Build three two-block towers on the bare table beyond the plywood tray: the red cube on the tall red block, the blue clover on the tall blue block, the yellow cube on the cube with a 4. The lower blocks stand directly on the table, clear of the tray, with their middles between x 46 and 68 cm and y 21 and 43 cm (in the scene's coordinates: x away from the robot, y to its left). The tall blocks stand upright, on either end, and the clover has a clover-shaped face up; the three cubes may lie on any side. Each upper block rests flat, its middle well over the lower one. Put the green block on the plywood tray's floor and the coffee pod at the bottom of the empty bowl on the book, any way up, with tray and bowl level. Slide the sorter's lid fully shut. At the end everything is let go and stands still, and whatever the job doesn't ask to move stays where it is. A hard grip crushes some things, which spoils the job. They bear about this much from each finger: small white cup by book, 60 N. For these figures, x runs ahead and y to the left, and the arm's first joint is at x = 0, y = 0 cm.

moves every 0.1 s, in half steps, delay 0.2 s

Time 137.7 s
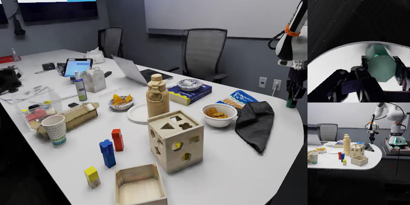C525 R660615466500600500481500402037e638459397

R483376479
R469362471
R432376447499496502490
R400394427499492502490
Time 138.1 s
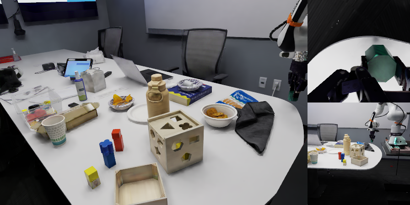C525 R660601465501600500482501402037e635450391

R372426411499488502490
R359448401497488500490
R356460398500488500490
R359464398503488500490
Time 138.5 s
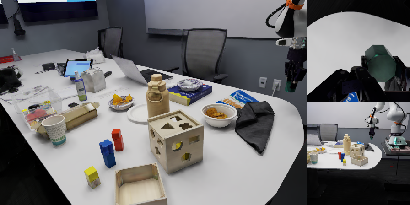C525 R645589456500600499487499401037e629438382

R360464399504488498490
R365460400504488498490
R365458403504486498490
R367458404504486498490
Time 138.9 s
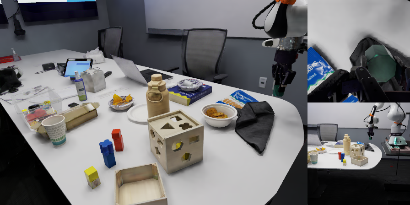C525 R623587441499600498494498400037e620431373

R367458407507486498490
R369460408507488498490
R368460410507488498490
R368460413506488499490
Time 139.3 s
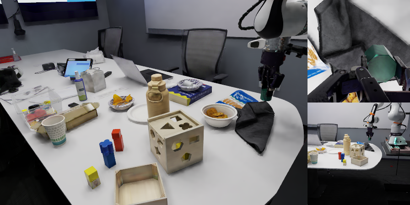C525 R601584426500600497502497400037e612425363

R367460414506490499490
R365460416507490501490
R365462416506490499490
R367462414504488501490
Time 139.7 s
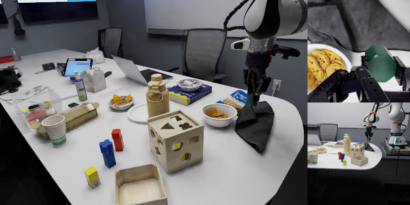C525 R581580412500600498508498400037e606422353

R364462414504488501490
R365464413503490500490
R364464414503490500490
R362464413503490500490
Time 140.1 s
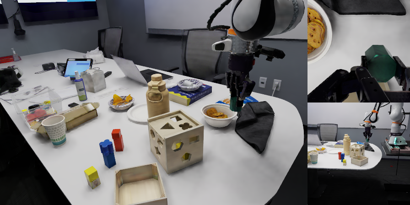C525 R560577398500600499516499401037e601421344

R357464417502490501490
R351464417500488500490
R347464419500488500490
R347466419500488500490
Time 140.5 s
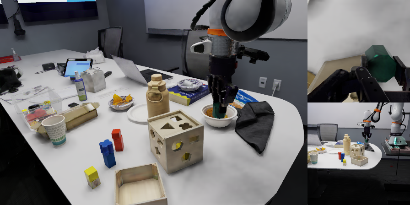C525 R541574384500600500522500402037e598420338

R343470419499488502490
R341474414497488500490
R339478413496488499490
R335480412496488499490
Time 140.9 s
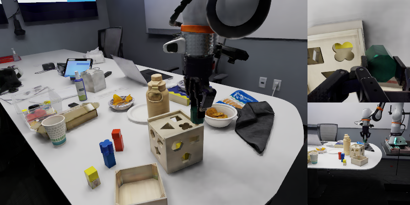C525 R521569371500600502529502404037e595421337

R332488413493488499490
R330498416493488499490
R345524425493490499490
R362548436494492498490
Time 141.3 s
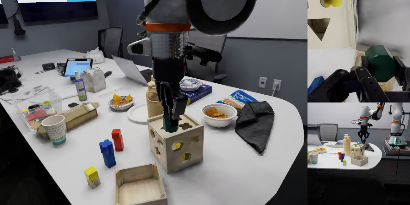C525 R501566357500600503536503407037e588424344

R393580455494496498490
R415602469
R437618487
R448624495
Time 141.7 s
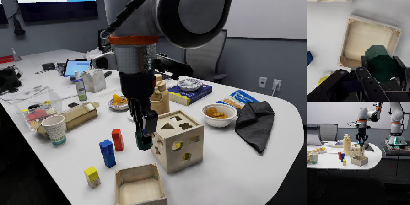C525 R487574348500600501540501408037e576432352

R457626500
R462626501
R463620502
R465614503
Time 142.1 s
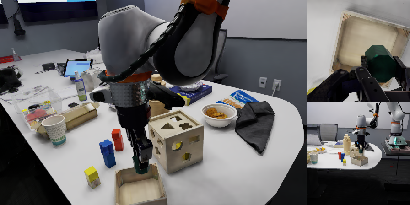C525 R485591347502600500540499408037e564442358

R465596503
R466582504
R466554504
R466530504
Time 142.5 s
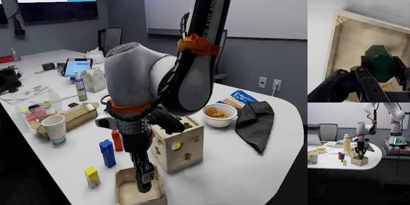C525 R485606347502600499540498408037e556451360

R468514505
R469506507
R472508506
R475516506
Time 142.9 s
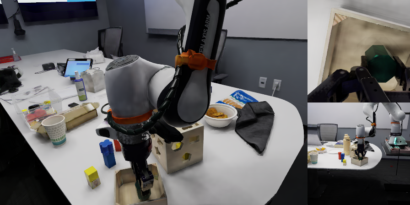C525 R484609346502600499540498408037e553455360

R480522502
R484524501
R486526502
R485524503
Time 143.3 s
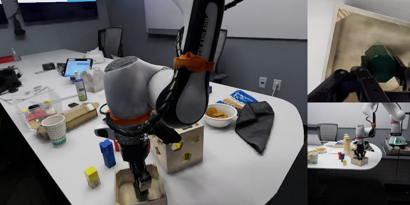C525 R483611347501600500540499408037e552456360

R485518503
R483514502
R483508502
R483506502
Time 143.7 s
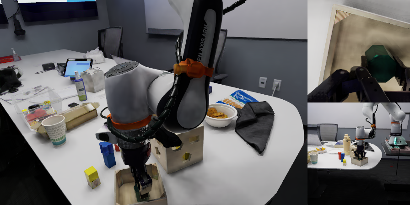C525 R483613347502600500540499408037e551458360

R486506502
R486506502
R489506501
R492504501
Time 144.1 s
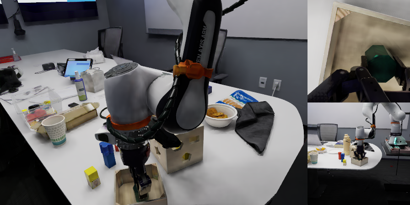C525 R482613347501600500540499408037e551458360

R494504501
R499504502
hold
hold
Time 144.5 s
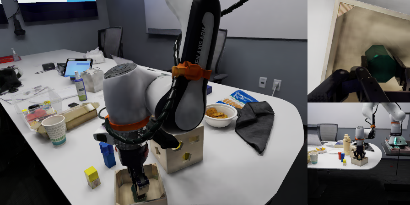C525 R481613347500600500539500408037e550459360

R500504500500500500520
R500504500500500500520
R500504500500500500520
R501502498500500500513
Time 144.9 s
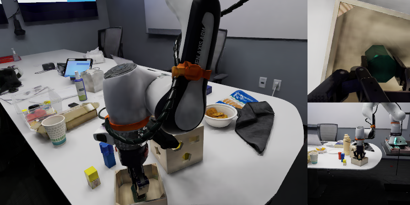C525 R480614347500600500539500408044e550459360

hold
R500494500
R500492500
R502492501
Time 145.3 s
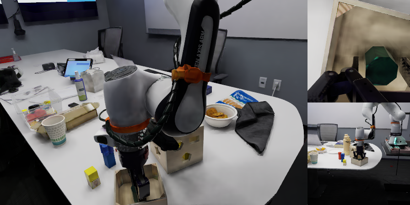C525 R480615347500600500539500408057e550459360

R503492500
R504494501
R504494501
R504494501
R513472500
R524450498
R527424498
R528404496
R527380498
R528364499
